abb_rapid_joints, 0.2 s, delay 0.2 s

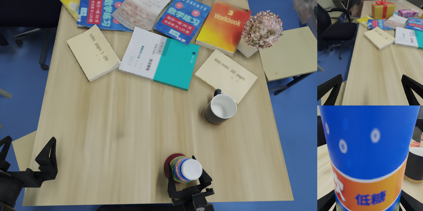R joints 14 4 8 -95 -1 5 -5, 388 -134 93, 97 24 -8, 24 -97 1, 65. L joints -3 -5 1 112 5 -1 -44, 436 224 186, 91 -2 -41, -3 -100 -1, 99. Camera 370 -63 621, 33 -2 -94, -1 -100 2
T_ROB_R: MoveAbsJ [13.8,3.8,7.6,-94.9,-0.5,5.4,-4.6], vmax, fine, tool0;
T_ROB_R: g_MoveTo 65.5;
T_ROB_L: MoveAbsJ [-2.6,-5.5,0.7,112.3,5.3,-0.6,-43.7], vmax, fine, tool0;
T_ROB_L: g_MoveTo 99.4;

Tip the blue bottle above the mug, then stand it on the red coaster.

T_ROB_R: MoveAbsJ [13.6,3.8,8.1,-93.3,0.0,5.4,-5.1], vmax, fine, tool0;
T_ROB_R: g_MoveTo 24.2;
